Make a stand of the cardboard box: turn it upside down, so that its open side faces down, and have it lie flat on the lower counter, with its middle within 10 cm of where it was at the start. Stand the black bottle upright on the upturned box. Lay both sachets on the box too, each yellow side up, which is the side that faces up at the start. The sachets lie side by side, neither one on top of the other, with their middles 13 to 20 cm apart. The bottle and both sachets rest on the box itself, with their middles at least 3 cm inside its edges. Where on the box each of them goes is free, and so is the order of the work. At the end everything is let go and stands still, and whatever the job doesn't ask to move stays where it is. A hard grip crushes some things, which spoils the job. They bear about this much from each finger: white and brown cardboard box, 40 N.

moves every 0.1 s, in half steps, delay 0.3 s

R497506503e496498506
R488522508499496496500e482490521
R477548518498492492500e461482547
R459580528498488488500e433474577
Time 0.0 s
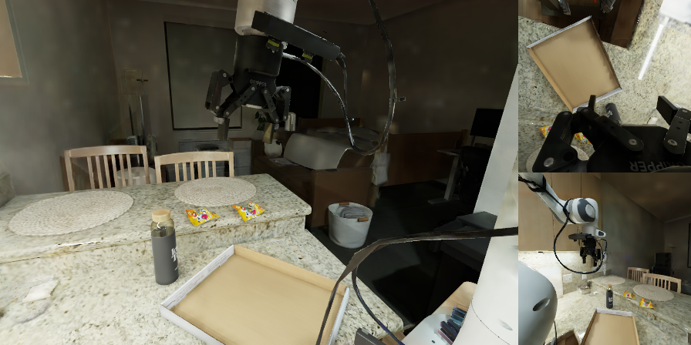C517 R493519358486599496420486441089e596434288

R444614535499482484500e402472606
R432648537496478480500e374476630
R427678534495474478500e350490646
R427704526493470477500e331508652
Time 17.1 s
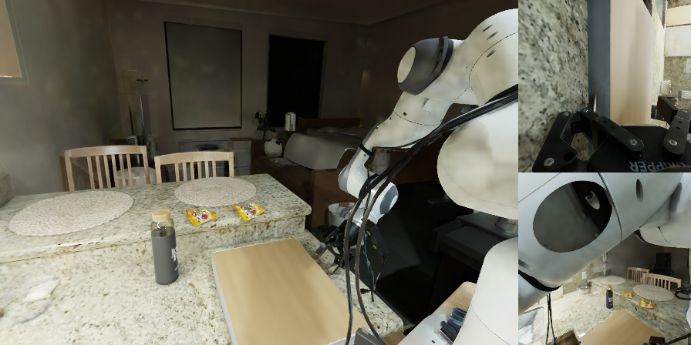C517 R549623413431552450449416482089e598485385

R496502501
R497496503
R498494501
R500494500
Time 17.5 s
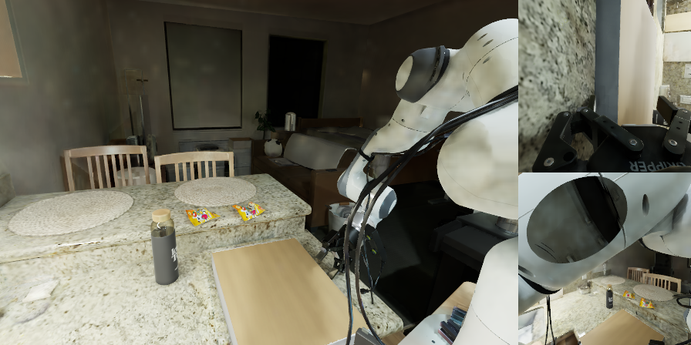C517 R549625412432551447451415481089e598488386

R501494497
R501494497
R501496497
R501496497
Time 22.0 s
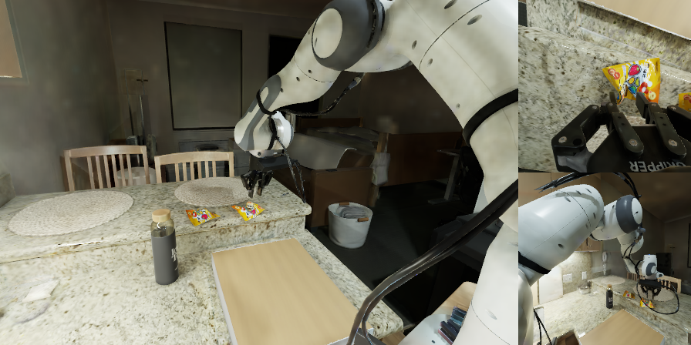C517 R495590477489598515419500441036e547472372

R485516511
R484514509
R486514509
R485512507
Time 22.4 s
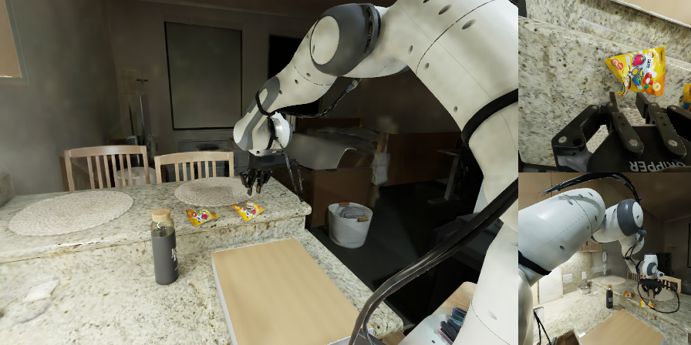C517 R494589480489598517418500443036e547474373

R489510504
R490504501
R494500500
hold
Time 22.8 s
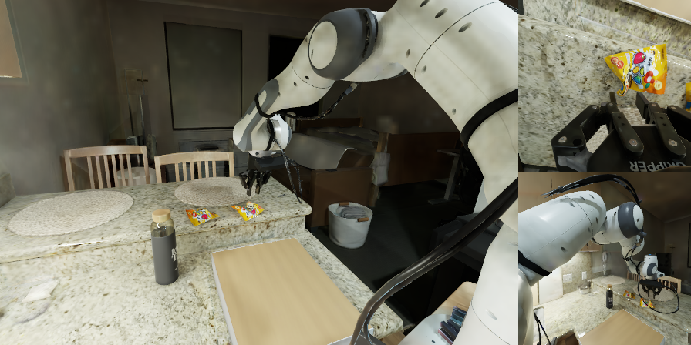C517 R493591481488598517418500443036e546475373

hold
R504498499
R504500499
R503500497
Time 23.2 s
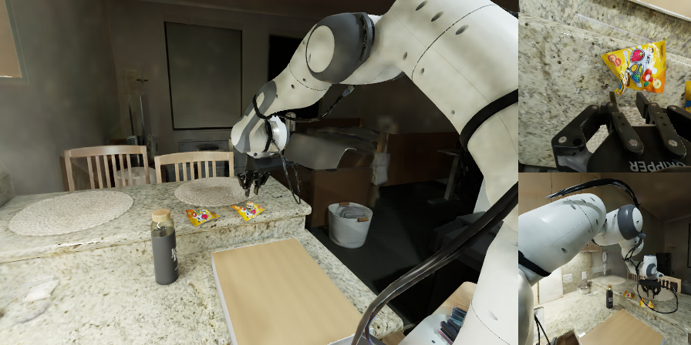C517 R492591481488598517418500443036e545476373

hold
hold
hold
hold
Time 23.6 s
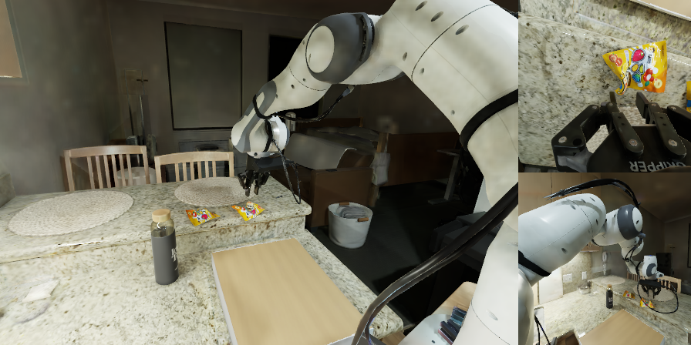C517 R492591481488598517417500444036e545476373

R501504496500488500500
R498508494499478498500
R498514492500476500500
R496520493498478501500
R499526496498484501500
R500528500498488501500
R501534502501492502500
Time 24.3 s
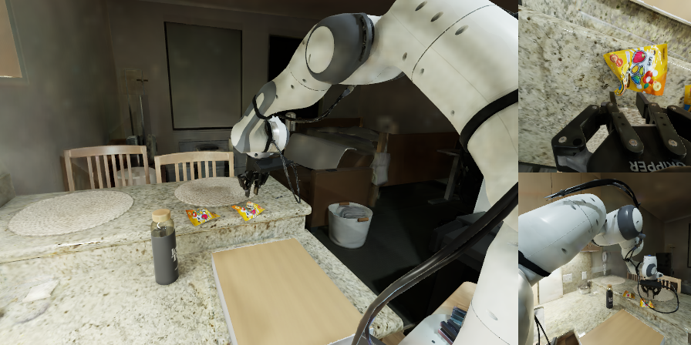C517 R492592481488598517421501438036e545477374

R497538505501494502500
R497538509501494504500
R494538513503494503500
R493532517504494505500
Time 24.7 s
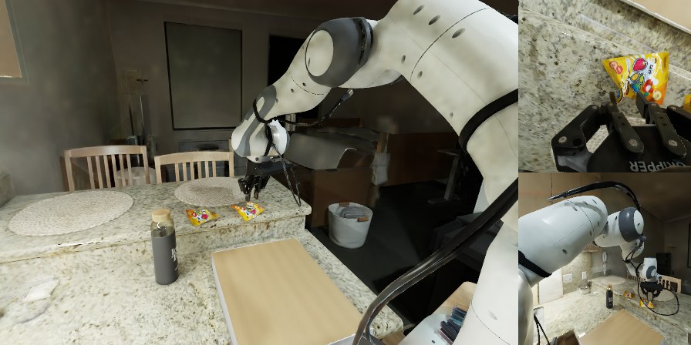C517 R492596479488598515424500435036e545478374

R493526517504496505500
R493516517504496505500
R493508517504496505500
R491504518504496505500
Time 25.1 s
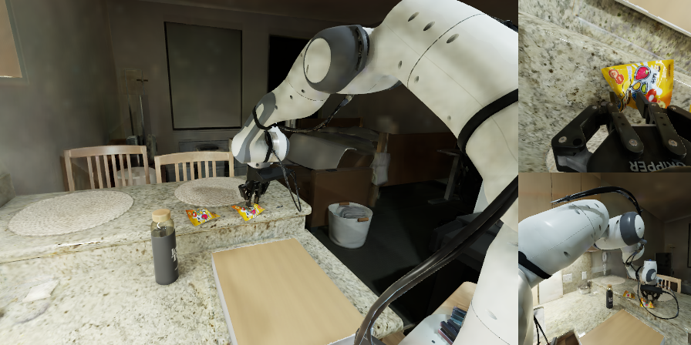C517 R493601478488598514424500435036e545481375

R492502515504496505500
R494504513503496503500
R497504509
R497502505
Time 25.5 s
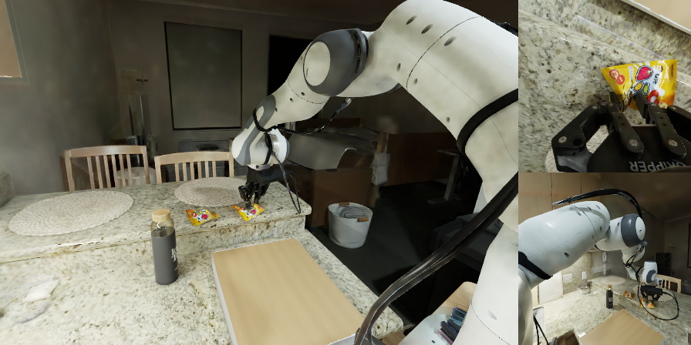C517 R492603479487598514424500435036e545482376

hold
hold
hold
hold
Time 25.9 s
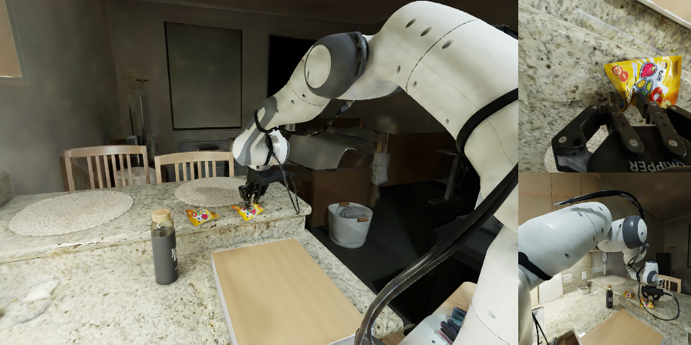C517 R492603481486598515425499434036e546483377

hold
R504500499501500497464
R503500497500500500464
R503500497500502500468
